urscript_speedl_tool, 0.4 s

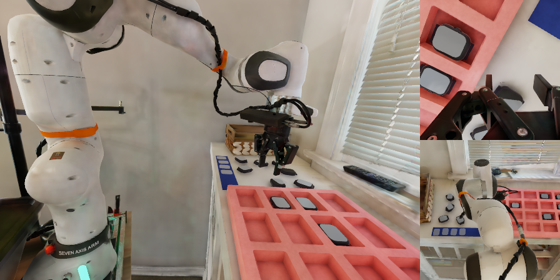R 198 206 479, -3 100 -1, -50 -1 87, 56. Camera 286, 2 26 97, 100 -7 0

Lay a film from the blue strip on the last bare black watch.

speedl(in_tool([0.015, 0.124, 0.002, 0.01, 0.00, -0.50]), a=5)
rq_move(93)
